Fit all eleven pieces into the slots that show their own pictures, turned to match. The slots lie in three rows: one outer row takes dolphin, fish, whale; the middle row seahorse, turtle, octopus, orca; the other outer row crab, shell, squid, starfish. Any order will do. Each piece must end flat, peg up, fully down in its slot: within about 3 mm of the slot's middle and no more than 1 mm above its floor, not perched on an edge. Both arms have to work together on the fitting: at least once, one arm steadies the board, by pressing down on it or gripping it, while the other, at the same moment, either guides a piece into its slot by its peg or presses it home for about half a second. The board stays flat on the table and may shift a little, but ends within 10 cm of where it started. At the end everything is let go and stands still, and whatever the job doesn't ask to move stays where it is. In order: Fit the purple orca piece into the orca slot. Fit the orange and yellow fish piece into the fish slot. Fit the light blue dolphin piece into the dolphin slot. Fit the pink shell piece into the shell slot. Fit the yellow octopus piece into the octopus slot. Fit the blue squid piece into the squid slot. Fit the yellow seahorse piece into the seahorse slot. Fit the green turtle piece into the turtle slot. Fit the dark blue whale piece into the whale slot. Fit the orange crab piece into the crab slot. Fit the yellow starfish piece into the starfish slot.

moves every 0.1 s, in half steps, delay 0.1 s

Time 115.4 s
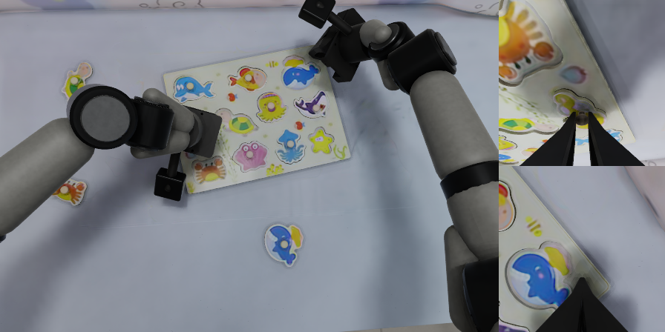C582 R539648321455586524546499589000e562567227 L484647285505597526403498526011e420573220

L502498498
L494498500
L492500500
L498502500
L502504500
L502504500
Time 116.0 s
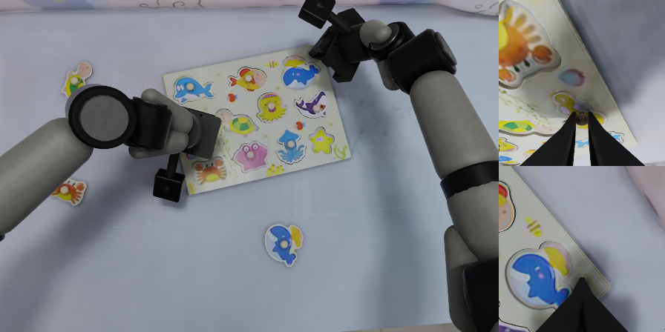C582 R538648321455586524546500589000e562567227 L484647285506597525404499526011e420573220

hold
hold
hold
L498498502500500500522
L496496504500500502522
L496480506502500500514
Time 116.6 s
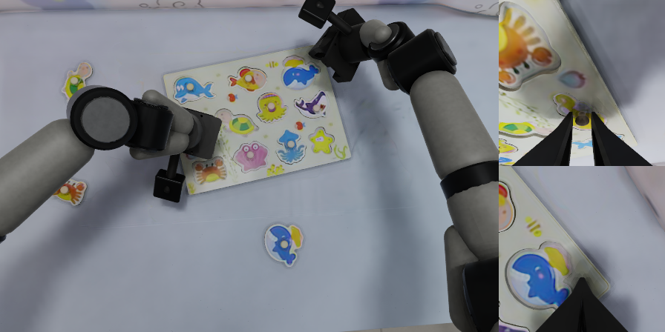C582 R538648321455586524546500589000e562567227 L484648284505597525404498527024e420573220

L496464508
L477446515502496502500
L458432528
L436448537500494502500
L424466544500492502500
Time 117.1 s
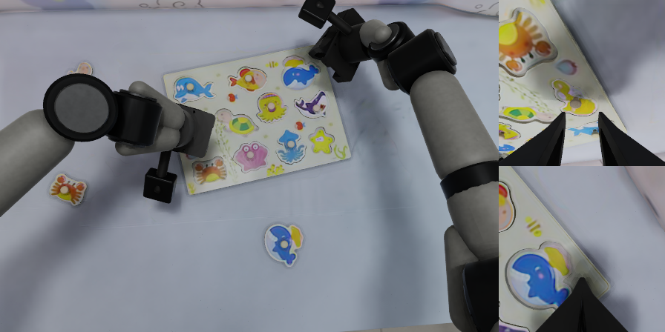C582 R538648321455586524546500589000e562567227 L480640285505597523403499526031e417569221

L424480538500492502500
L451488523
L451492525500496500500
L438492531498494500500
L424488540500492500500
